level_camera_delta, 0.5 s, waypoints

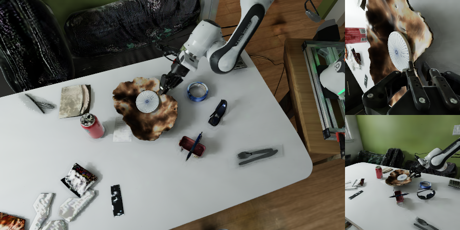R -46 831 541, -57 71 -41, 56 70 44, 23. Camera 881, 0 89 46, 100 0 0

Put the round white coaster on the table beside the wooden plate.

R491506499499501500477
